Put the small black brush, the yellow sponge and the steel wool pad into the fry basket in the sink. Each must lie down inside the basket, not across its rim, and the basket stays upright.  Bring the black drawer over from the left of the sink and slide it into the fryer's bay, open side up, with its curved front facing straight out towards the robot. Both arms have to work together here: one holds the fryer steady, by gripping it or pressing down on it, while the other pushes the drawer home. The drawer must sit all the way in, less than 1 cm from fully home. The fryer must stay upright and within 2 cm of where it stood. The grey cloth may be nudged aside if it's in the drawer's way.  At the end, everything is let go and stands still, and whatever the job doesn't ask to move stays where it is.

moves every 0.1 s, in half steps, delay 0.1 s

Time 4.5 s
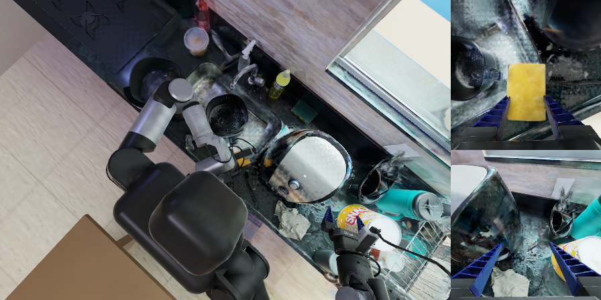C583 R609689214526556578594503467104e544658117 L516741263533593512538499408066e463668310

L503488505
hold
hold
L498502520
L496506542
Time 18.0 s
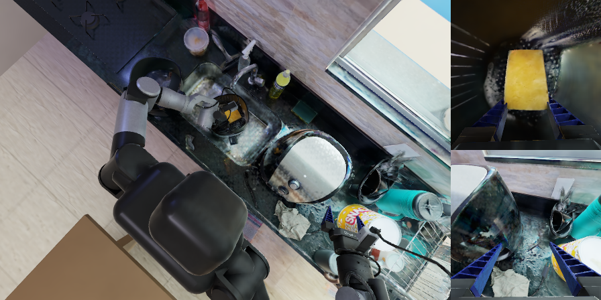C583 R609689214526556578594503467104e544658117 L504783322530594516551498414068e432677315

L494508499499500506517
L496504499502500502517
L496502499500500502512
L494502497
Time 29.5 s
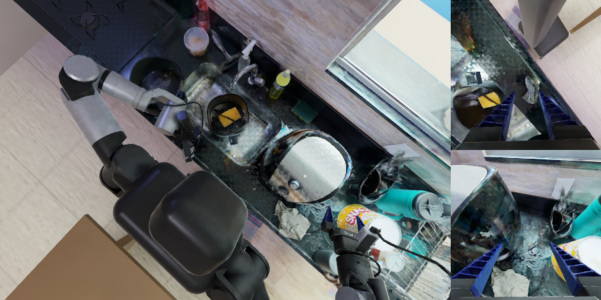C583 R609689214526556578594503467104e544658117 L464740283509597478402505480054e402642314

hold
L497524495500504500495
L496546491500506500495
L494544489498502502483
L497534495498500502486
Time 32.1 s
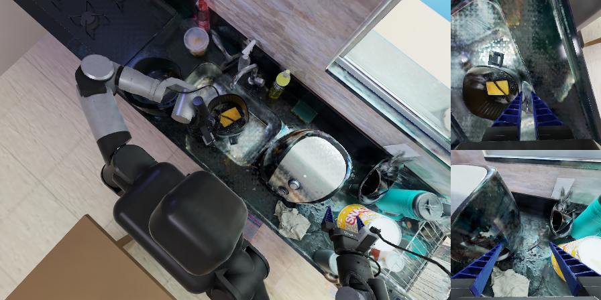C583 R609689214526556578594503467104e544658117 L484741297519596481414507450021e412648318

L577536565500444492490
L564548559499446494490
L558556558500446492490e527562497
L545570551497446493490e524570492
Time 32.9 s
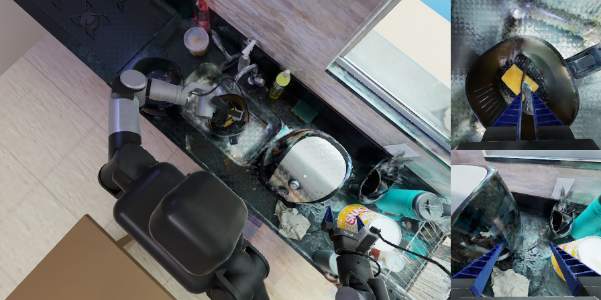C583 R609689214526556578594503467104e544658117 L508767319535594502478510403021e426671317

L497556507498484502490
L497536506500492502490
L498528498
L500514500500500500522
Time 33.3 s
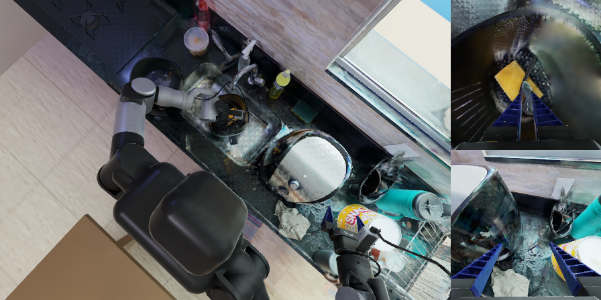C583 R609689214526556578594503467104e544658117 L508777321533594504489508401021e430678314

L498506500500500500522
L498502500500500500517
hold
hold
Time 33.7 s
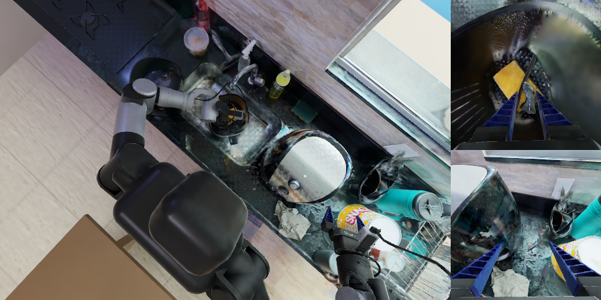C583 R609689214526556578594503467104e544658117 L508778320533594504489508401041e430678314

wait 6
L498478502
L496456499500496498500
L494412497503492494500
L491382492503490494500
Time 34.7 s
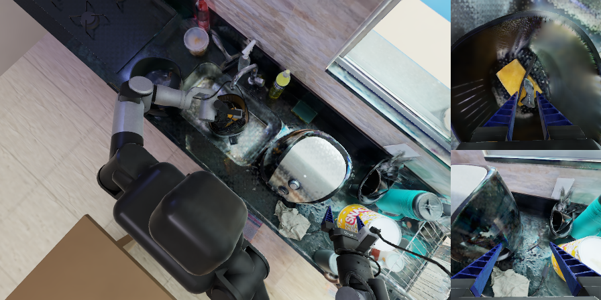C583 R609689214526556578594503467104e544658117 L506772320533594505492508401041e427675315

L480368488501484494500
L466370483499478496500
L447378480496472497505
L439382480494466497505e434432492
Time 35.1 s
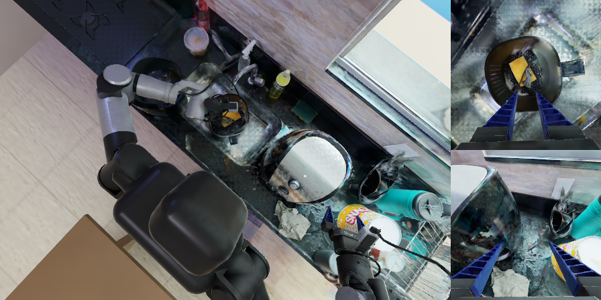C583 R609689214526556578594503467104e544658117 L499747318534593510508508401042e416660317

L424394480494460501506e430426483
L416402482492456500500
L407412486490452500506
L402418490489448502505
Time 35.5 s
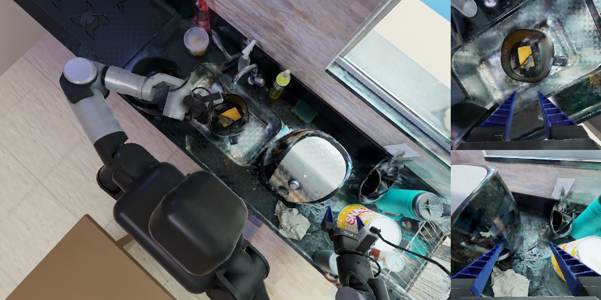C583 R609689214526556578594503467104e544658117 L482725315530594514540501408049e402641312

L401432494487448504506
L402442500487446502500
L401452508487444502506
L400460510487444504500
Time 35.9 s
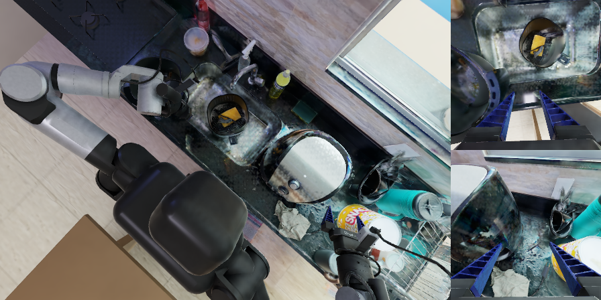C583 R609689214526556578594503467104e544658117 L461712313522596515573494432056e390615295

L403468516487444504500
L404474523487444502500e494450422
L405482527487442502500e499466439
L405486529487442502500
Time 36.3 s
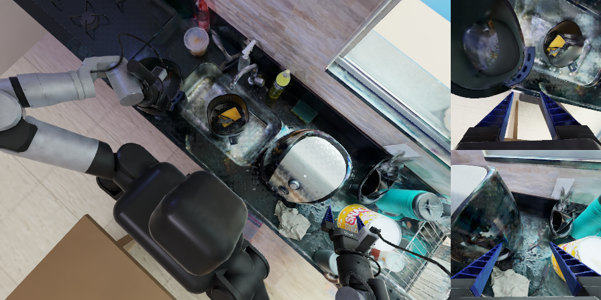C583 R609689214526556578594503467104e544658117 L441705316515598512594490468059e387602277

L405494531487442502500
L403500537487442502500
L403510541487442502500
L400516544487442502500
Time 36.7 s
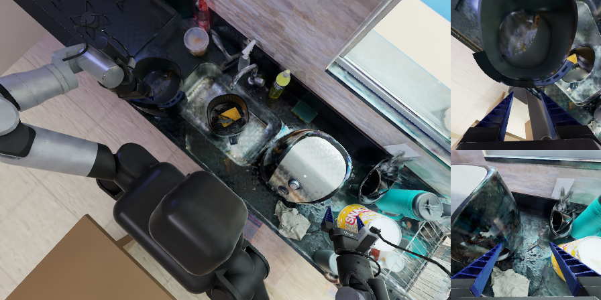C583 R609689214526556578594503467104e544658117 L422705323510599508599489511059e387600273

L409524538489448502500
L416530535491456502500
L443524524494470501500
L461516515498482502500
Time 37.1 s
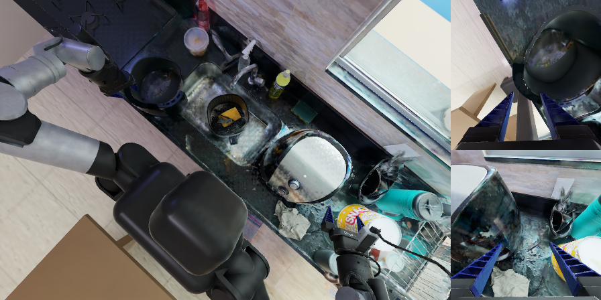C583 R609689214526556578594503467104e544658117 L406709330507600504590492542059e387602277

L485508505498492500500
L496504501
hold
hold
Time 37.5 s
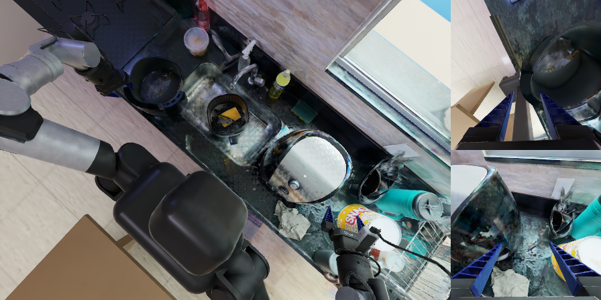C583 R609689214526556578594503467104e544658117 L400711332506600504586493550059e386604279

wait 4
L504522501
L508546501
L506560499
L504564499
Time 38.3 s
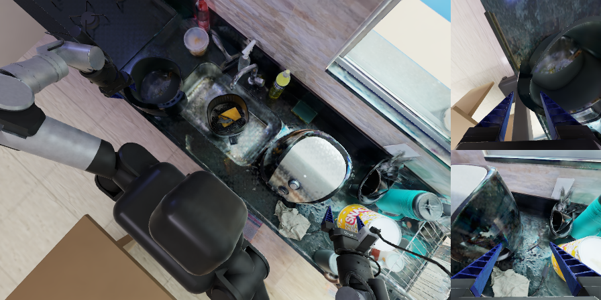C583 R609689214526556578594503467104e544658117 L402717333506600504587493549059e386606282

L502568498
L502568498
L500550500
L500540500
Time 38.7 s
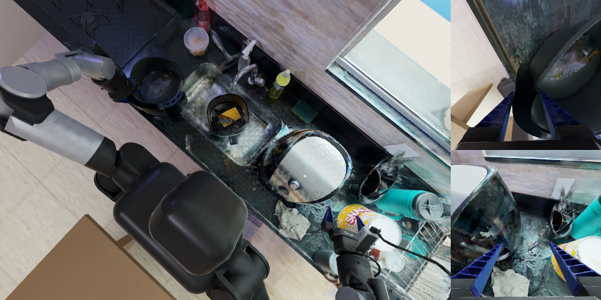C583 R609689214526556578594503467104e544658117 L403730333507600503587493549059e386612289

L500538502
L498526500
L498510502500498502460
L498502502502498500460
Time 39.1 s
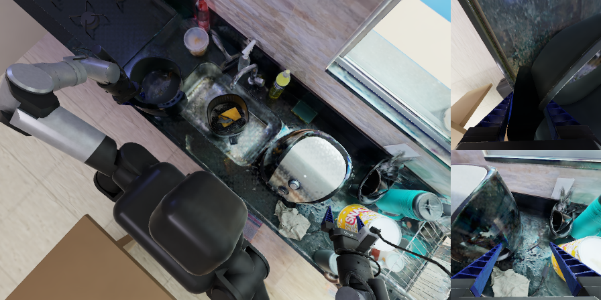C583 R609689214526556578594503467104e544658117 L403737333506600503587493550053e387615292

L502500502502500500460
L498498500500500500468
L498498500500500500468
L498498500500498500468
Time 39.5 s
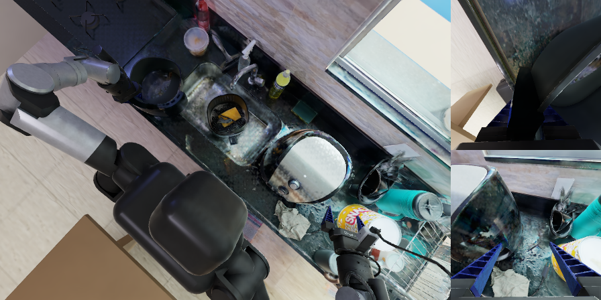C583 R609689214526556578594503467104e544658117 L403737333506600504586493550033e387615292

L498484500
L498470500
L500462502
L502462500
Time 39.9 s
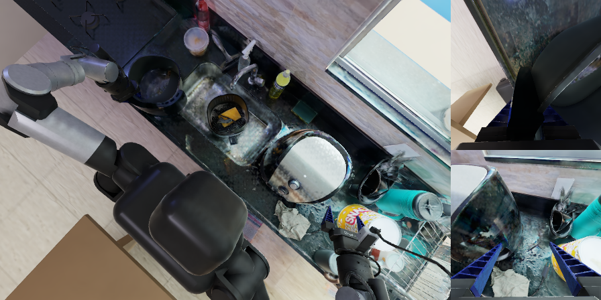C583 R609689214526556578594503467104e544658117 L403733333506600503586493551033e387613291

L502476502
L508488510
L508494510
L506494509
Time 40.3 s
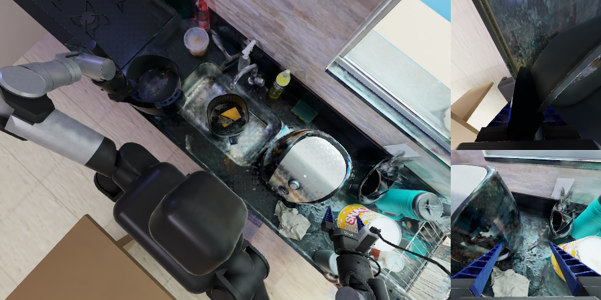C583 R609689214526556578594503467104e544658117 L402730332505600502586494551033e387611289

L506494509
L506494509
L504496509
L503498507
L501498504
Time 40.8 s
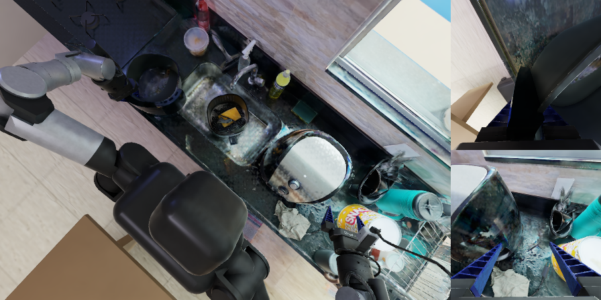C583 R609689214526556578594503467104e544659117 L402729332506600503586493551033e387611289

hold
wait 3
R487510485501500504500 L518500491500506500490
R473520470505498507500 L534500480500512500490
R445540445511496516462 L570500454498524500490
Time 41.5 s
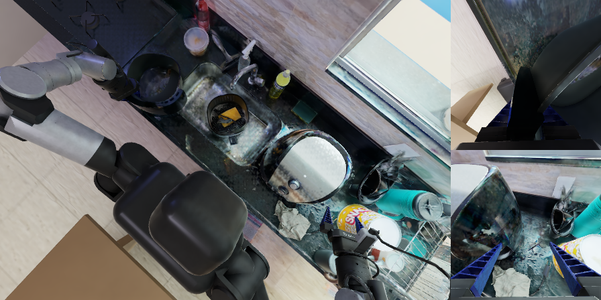C583 R608689213526556579594504467104e543659116 L403729333506600504587493549033e387611288

R424552429516496523462 L593500438498532500490
R415562421517498528460 L615500430498536498490
R411564424519496530460 L613498430498536500490
R409566424518496532460 L613498428498538500490
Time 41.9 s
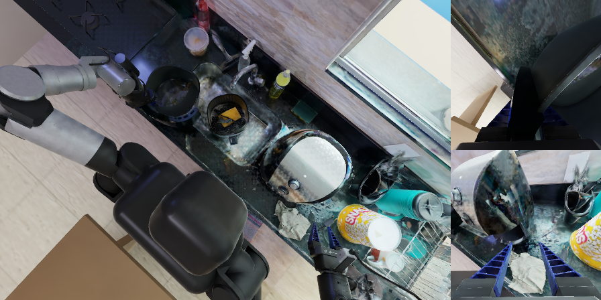C583 R590701198512549586593523473052e524670114 L424728321506600503596493528033e389610290

R411564424519496530460 L614500426498538500490
R421558432516498525472 L612500425498538500490
R432552440512500523489e455542524 L614498426498538498490
R453534459508500514500e471540523 L612496425498538498490
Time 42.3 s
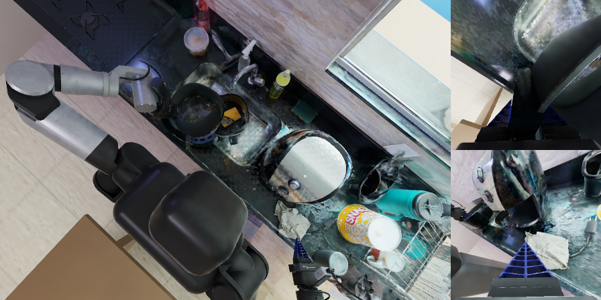C583 R572713183500540592587544480000e510676116 L446728307506600500600494503032e391620299

R476518477505500505500 L612496424500538498490
R490508490 L609496421501538496490
R496504497 L607494418499536496490
Re500514508 L589496425498530498490e620616541
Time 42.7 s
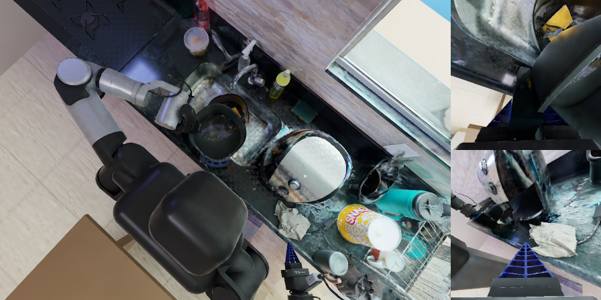C583 R567717179499537593585549482000e507681119 L468728291506600499597494477032e404645314

Re500518510 L573498435500526498490e616586522
L549498456500516498490
L530498471500510498490
L510502488
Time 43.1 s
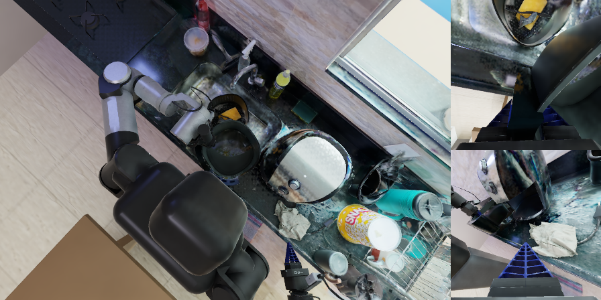C583 R567717179498537593585549482000e507682120 L481727280507600497592493463032e423660319

L505502493e512494502
Le506492503
L503500496
L503502494
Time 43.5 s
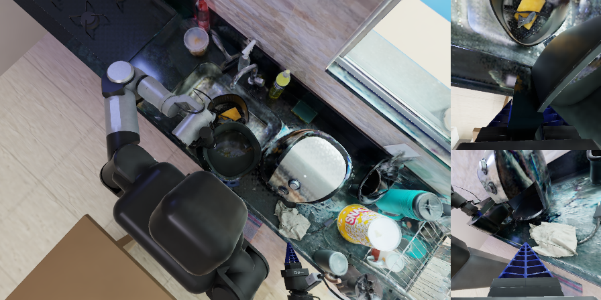C583 R567717179498537593585549482000e507683120 L482727279506600498592493462032e425660320

L503502496
L501502496
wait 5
L510498481
L519496463
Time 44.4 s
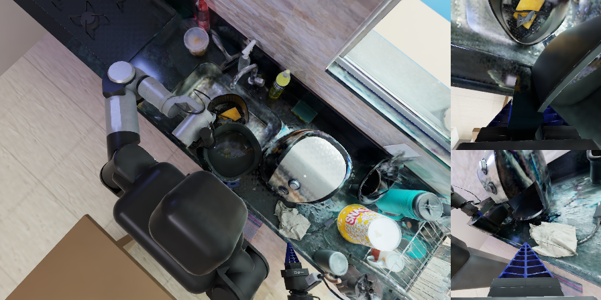C583 R567717179498537593585549482000e507683120 L482727278507600497592493462032e427660319

L523496455
L522496459e565490500
L518494469e555476502
L516490481
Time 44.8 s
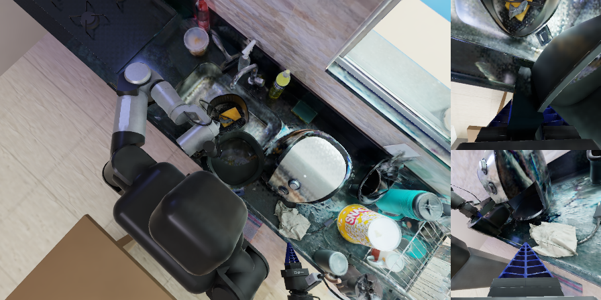C583 R567717179498537593585549482000e507683120 L486727270506600497592493462032e437662319

L523494474
L531498463
L536498460e572484487
L535498464e570474485
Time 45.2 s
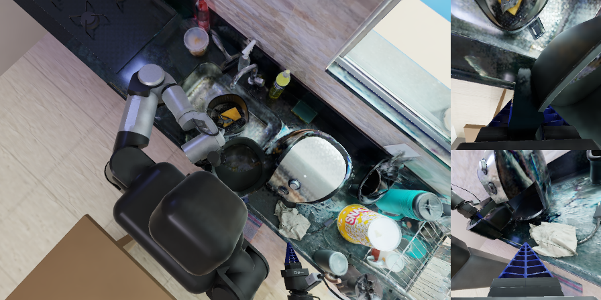C583 R567717179498537593585549482000e507683120 L491726262506600497592493462033e449662318

L535498464
L538500462
L542500463
L546498464e565482470
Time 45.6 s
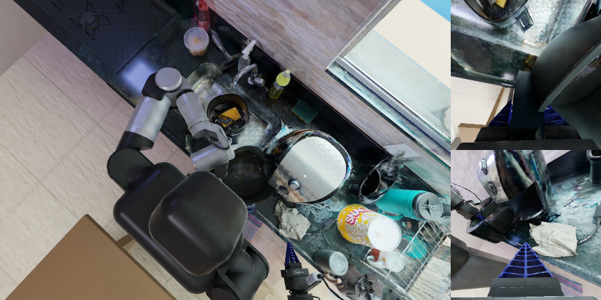C583 R567717179498537593585549482000e507683120 L498726253506600497592493461033e462659313

L547498464e563476469
L551498467
L553498469502496500490
L552498471502494500490
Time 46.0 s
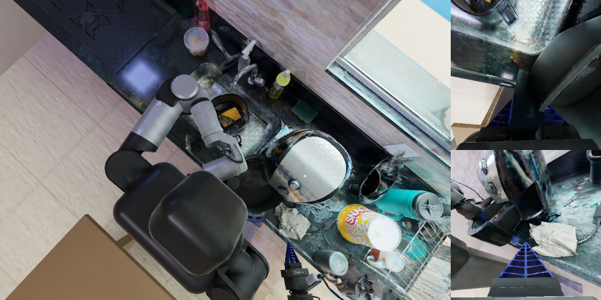C583 R567717179498537593585549482000e507683120 L508726245506600497592493461033e474657307

L550500475502490500490
L547500476500486500490
L548498483502486500490e531482473
L545498488502486498490e527478477
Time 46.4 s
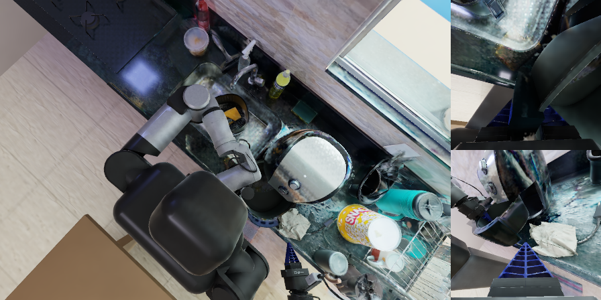C583 R567717179498537593585549482000e507683120 L517726239505600497595494468033e482657300

L529498495500492498490
L522498500500494500490
L525498499500492500490
L527498499500492498490
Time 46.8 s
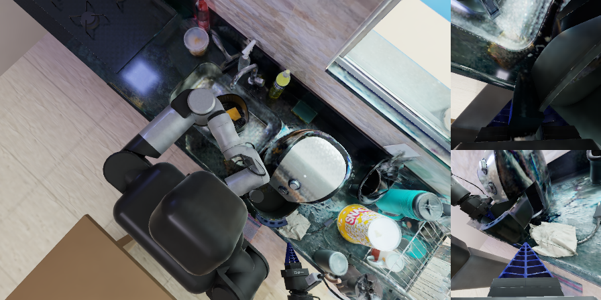C583 R567717179498537593585549482000e507683120 L522726237505600498596494473033e485655297

L518498499
L516496501500496498490e507484493
L516496499500496498490e507482493
L520496504502494498490
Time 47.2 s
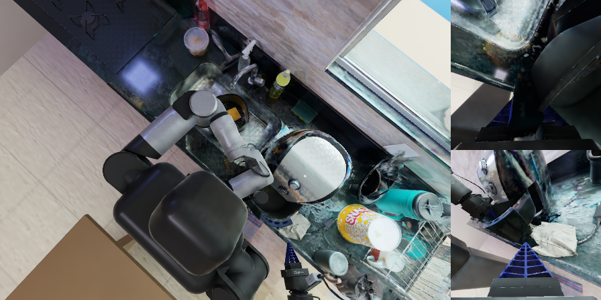C583 R567717179498537593585549482000e507683120 L526726236506600498597494477033e487654295

L518498503502494500490
L518498501500494500490
L512498502500496500525
L506496503500498498525
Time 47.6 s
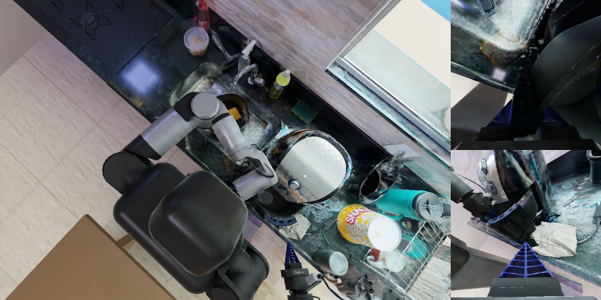C583 R567717179498537593585549482000e507683120 L529726236506600498598494481034e488653293

L502498502502500498521
L497502507
L497504507
L497504507
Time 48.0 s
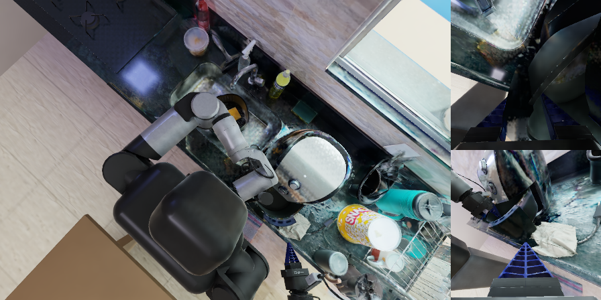C583 R567717179498537593585549482000e507683120 L530725236507600498598492481056e488652293

L497504506
L497502504
hold
hold
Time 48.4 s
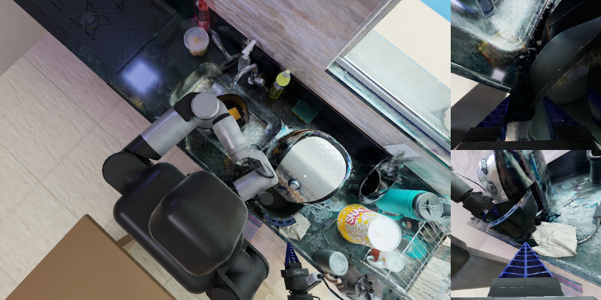C583 R567717179498537593585549482000e507683120 L529726236507600499598493481056e488652293

hold
L498478502
L496458501
L498424502
L494404501
L503392507497502495500
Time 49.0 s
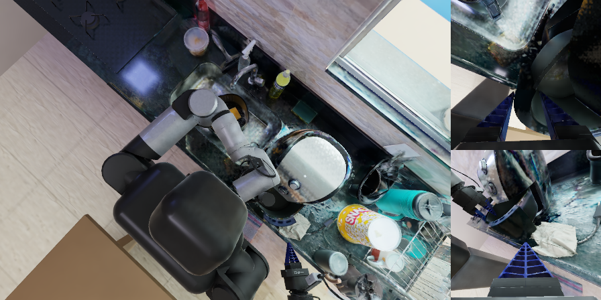C583 R567717179498537593585549482000e507683120 L527715237505600499598495481056e487647294

L506390511493504493500e479430516
L528388534485508481480e451442544
L547388554477514469480
L557388554474514467472
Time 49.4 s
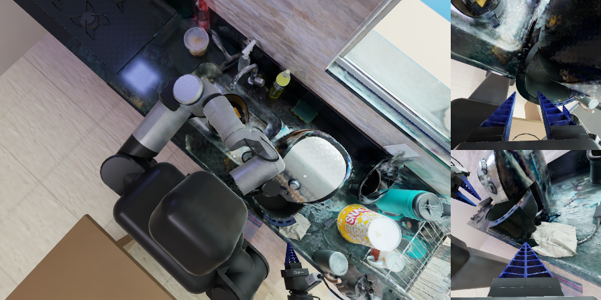C583 R567717179498537593585549482000e507683120 L531693242514599491596484476043e482636299

L563388544474514465481
L587404535480508464480
L607420528489504463488
R482502509499498504500 L619436516496502465491
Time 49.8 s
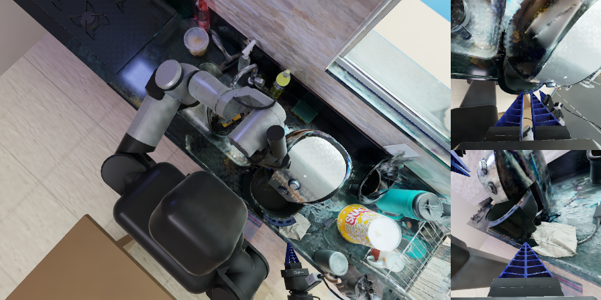C583 R567717179498537593585549482000e506683120 L546672251536590475586457471013e474635306

R464506520499494506500 L627444508498500465500
R429514542498488512500e468508510 L607470504499500473493
R404518557495484515500 L584494506501498484500
R403514563498484512500 L560516503501498494500
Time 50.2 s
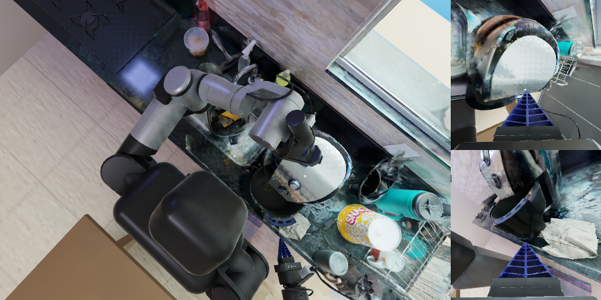C583 R557719185491538592583554486000e502684122 L569664253555580474574440471000e479635301

R417510562498488510500 L544526502
R434506557499494506500 L526522503
R448500551e463482503 L510516502
R454498550e465478500 L502510500
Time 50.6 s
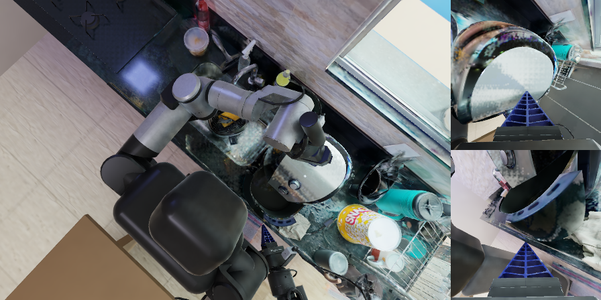C583 R543721196483539591580559490000e494685125 L577668253556579475574439471000e483636298

R452500550 L500510500
R464498540 L500510502
R474498530 L500508502
R487500514e495486493 L500508502
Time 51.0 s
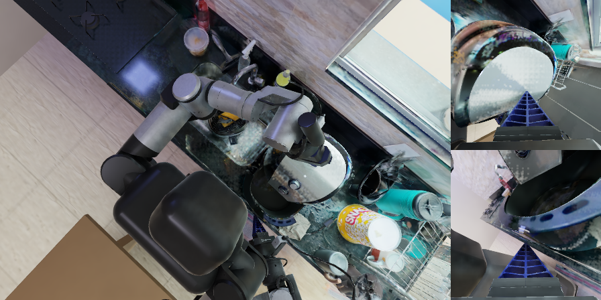C583 R534721205483539591580559490000e487682127 L577668253557578474573438471000e483637298

R495498505e502484488 L500508502
L500508502
L500508502
L500508502
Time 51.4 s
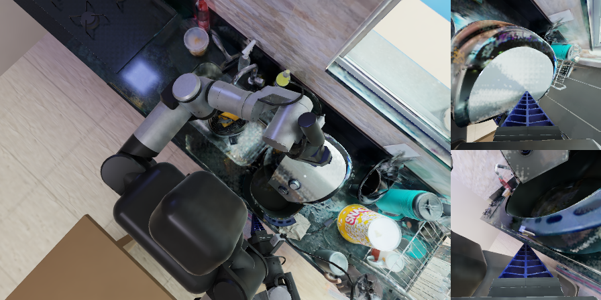C583 R533721207483539591580559490000e486681126 L577668253557578474573438471000e483637298

L500508502
L500508502
L500508502
L500508502
L500508502
L500508502
L500508502
L500508502
R507500507500502500500 L500508502
R516500513502506500500 L500508502
R524500523502508498500 L500508502
R531502530502510498500e513500494 L500508502
R540498538505514497500e516500493 L500508502
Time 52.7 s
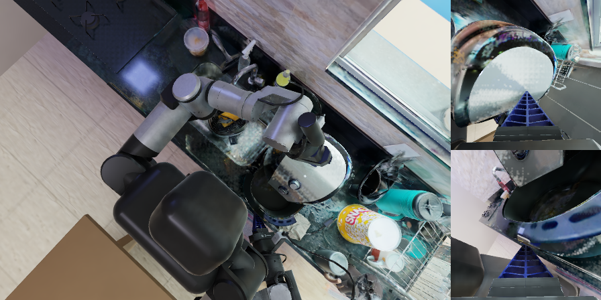C583 R536721210486538591580559488000e487682126 L577668253557578474573438471000e483637298

R540498538505514497500 L500508502
R540498538505514495500 L500508502
R543496541505516495500 L500508502
R543496541505516497500e519506495 L500508502
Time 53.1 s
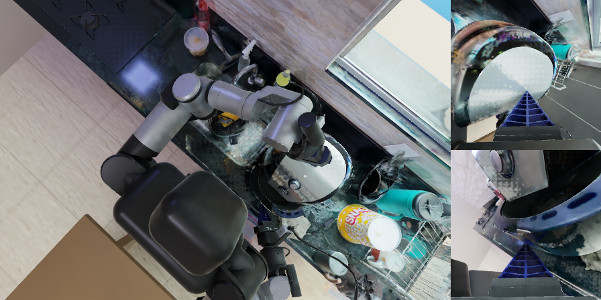C583 R543722217496536593580557481000e490684126 L577668253557578474573438471000e483637298

R541494540507514495500e524502490 L500508502
R538498538505512497500 L500508502
R540498538505514497500 L500508502
R531496528505510497500 L500508502
